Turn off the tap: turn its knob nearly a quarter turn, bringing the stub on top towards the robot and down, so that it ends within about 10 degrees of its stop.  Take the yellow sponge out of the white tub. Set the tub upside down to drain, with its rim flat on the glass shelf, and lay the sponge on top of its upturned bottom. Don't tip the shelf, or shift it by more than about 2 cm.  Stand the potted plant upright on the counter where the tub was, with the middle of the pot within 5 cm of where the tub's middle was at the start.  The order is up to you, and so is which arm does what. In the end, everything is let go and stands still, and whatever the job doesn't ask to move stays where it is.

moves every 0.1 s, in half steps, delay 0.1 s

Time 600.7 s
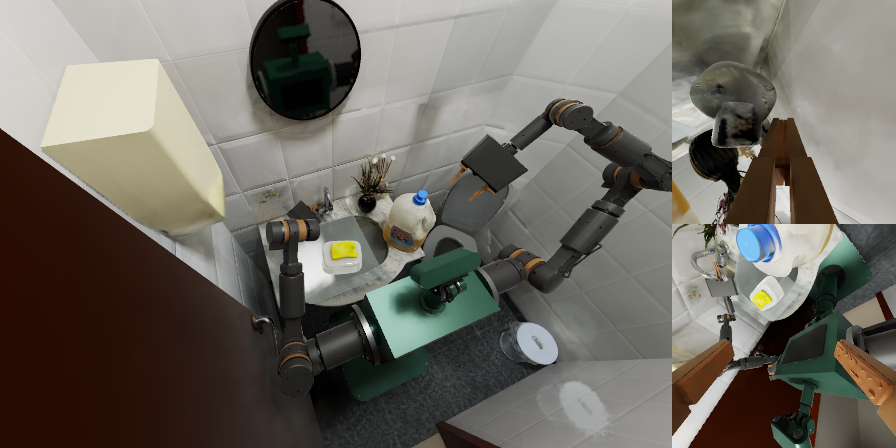C559 R597648372447582479576536447073e700614356 L476746429538533586433445551000e475655341

L518504476
L518508477
L516510479
L511514485
L509516487
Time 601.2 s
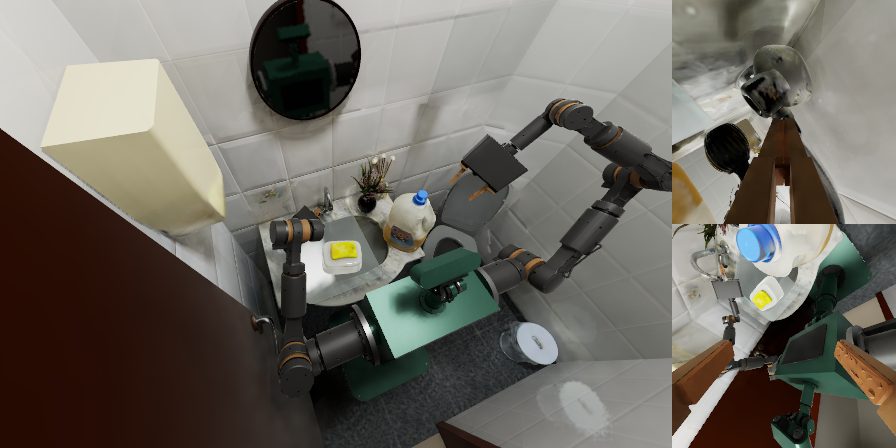C559 R597648372447582479576536447073e700614356 L480748423539533586433446551000e478654341

L505516490
L505516494
L502512498
L500506500
hold
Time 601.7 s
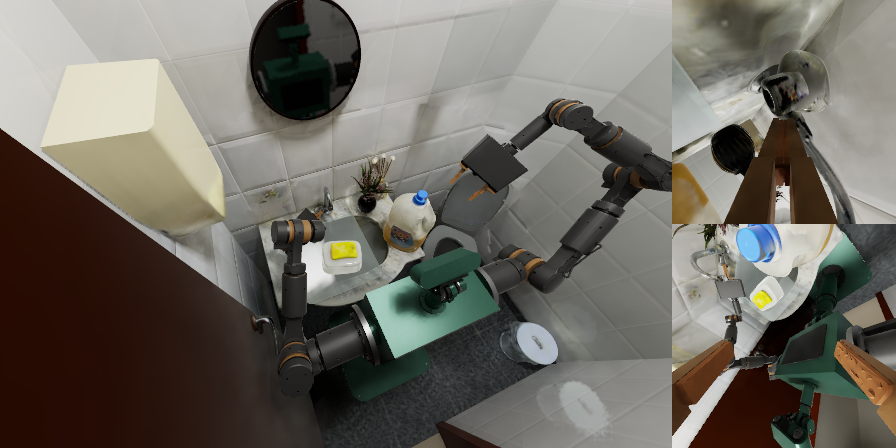C559 R597648372447582479576536447073e700614356 L482751422539533586433446551000e478656341

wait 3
L500496498
L498488496
L497472492
L493460487
L488448479
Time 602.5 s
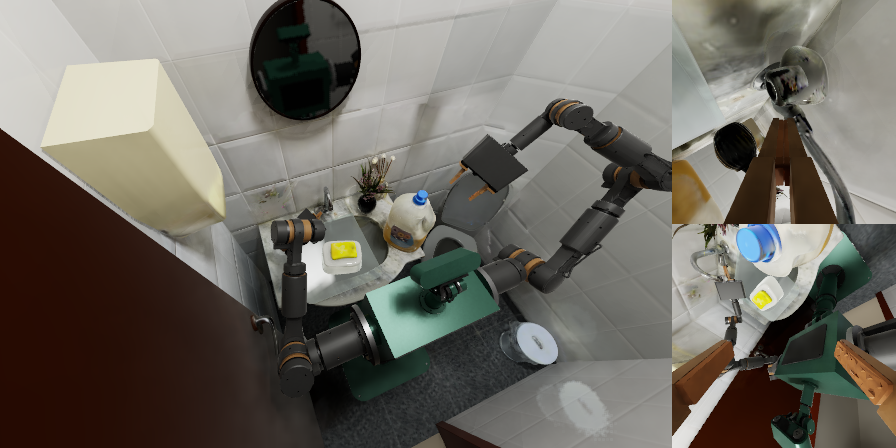C559 R597648372447582479576536447073e700614356 L482749420539534586434446552000e479653340

L485444471
L483442464
L481444462
L484458473
L487472483
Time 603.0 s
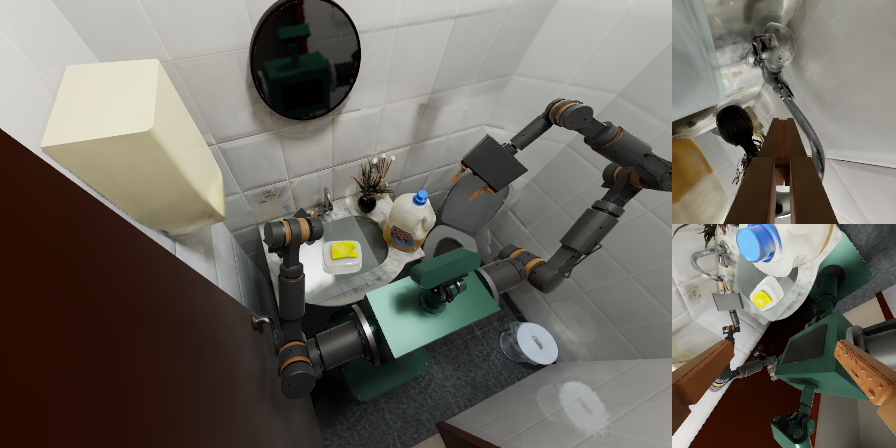C559 R597648372447582479576536447073e700614356 L478736411539534585434446552000e478641334

L495486492
L498496498
hold
hold
L498496496500500500514
L497492494500500500507
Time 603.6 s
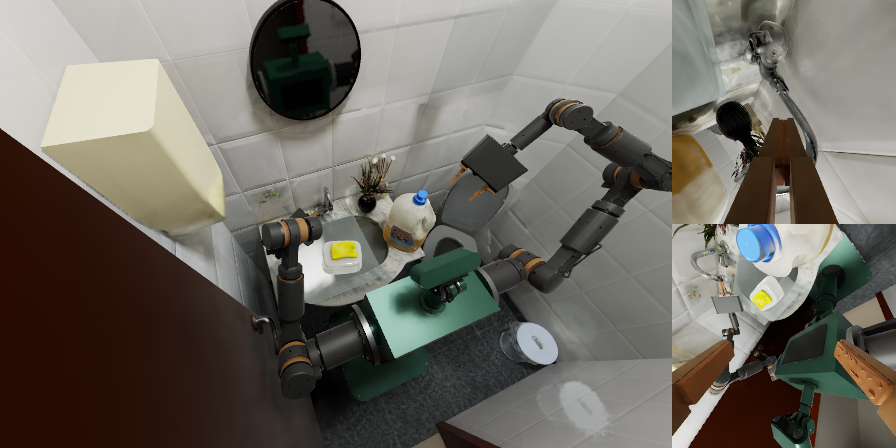C559 R597648372447582479576536447073e700614356 L477733409539534586434446552002e477638332

L493486487500500500520
L492480481500500500517
L490476479500500500534
L488476479500500500523
L488476479500498500535
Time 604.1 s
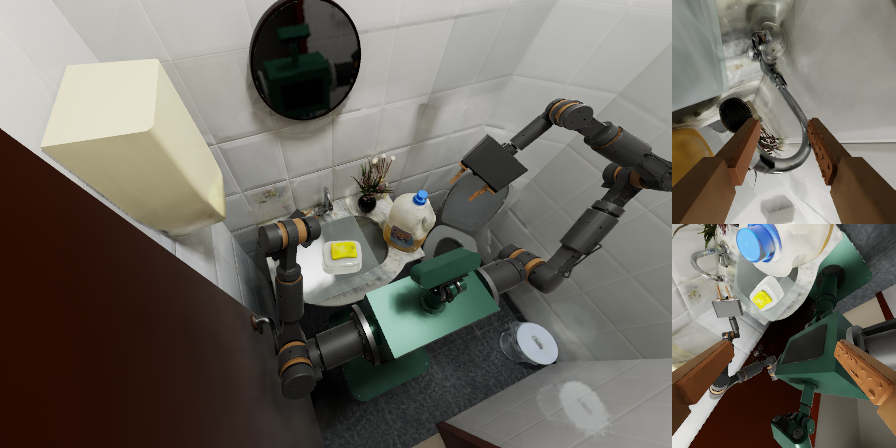C559 R597648372447582479576536447073e700614356 L475729405539534585434446552038e476634330

L490478479500498500524
L493484485500500500517
L495488492500500500505
L498494496
hold
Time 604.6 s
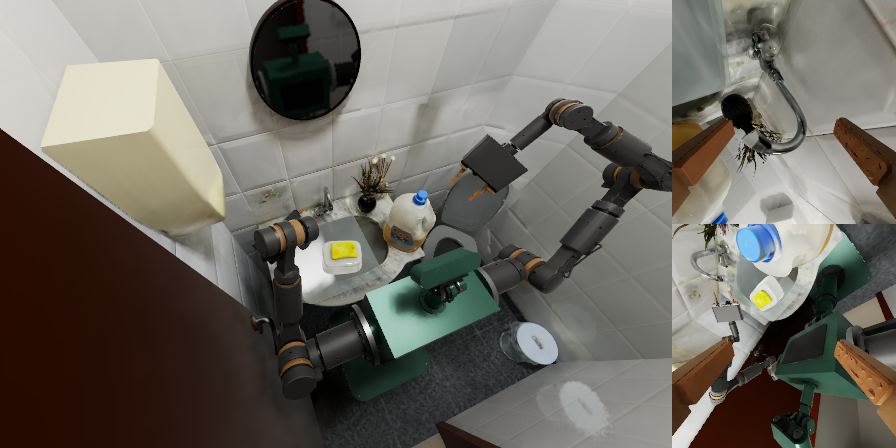C559 R597648372447582479576536447073e700614356 L473725401539534585434446552071e476630326

hold
hold
hold
hold
hold
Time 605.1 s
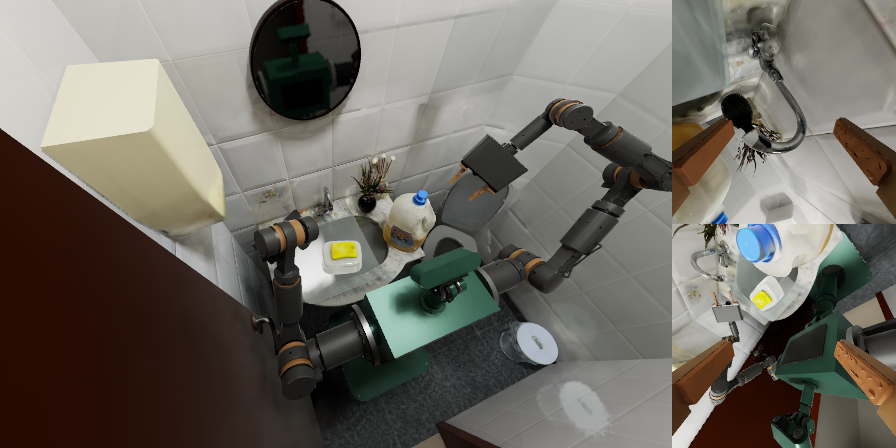C559 R597648372447582479576536447073e700614356 L473725401539534585434446552071e476630326

hold
hold
hold
hold
hold
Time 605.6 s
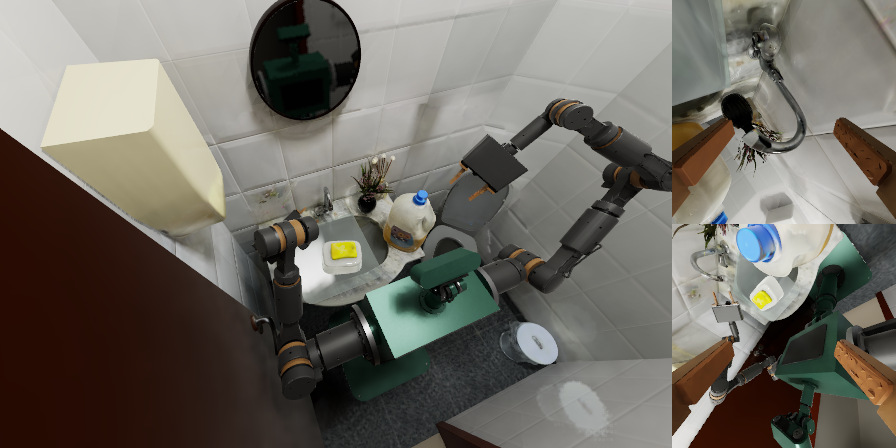C559 R597648372447582479576536447073e700614356 L473725401539534585434446552071e476630326

hold
hold
hold
hold
hold
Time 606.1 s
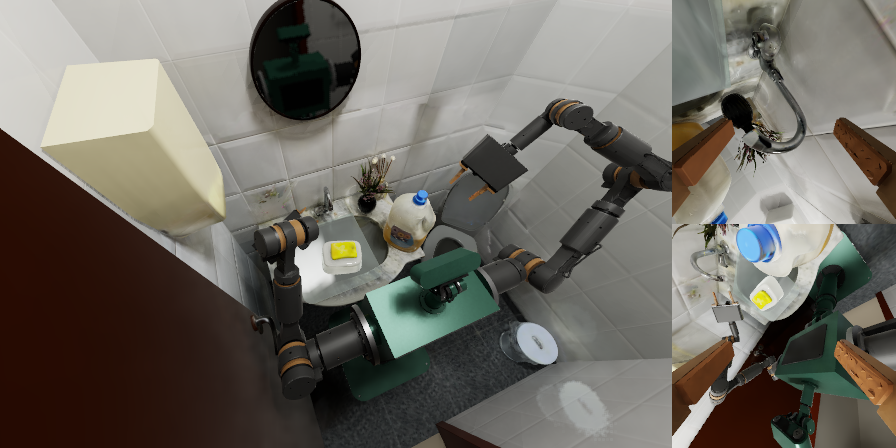C559 R597648372447582479576536447073e700614356 L473725401539534585434446552071e476630326

done
